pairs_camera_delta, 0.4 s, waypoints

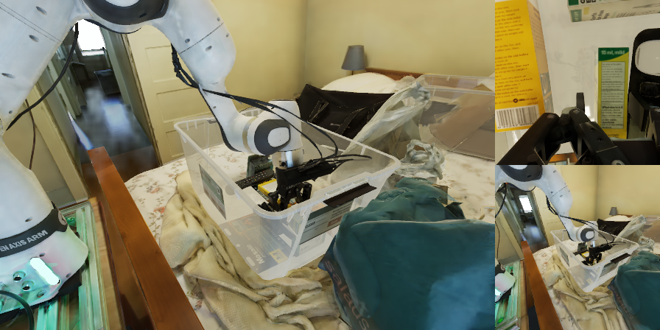R 138 156 760, 13 95 30, -91 23 -34, 48. Camera 544, -4 -86 -50

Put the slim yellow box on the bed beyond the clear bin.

position x=+2 y=+8 z=+0 rotation rx=-0.2 ry=+0.0 rz=+0.0 grip=-43
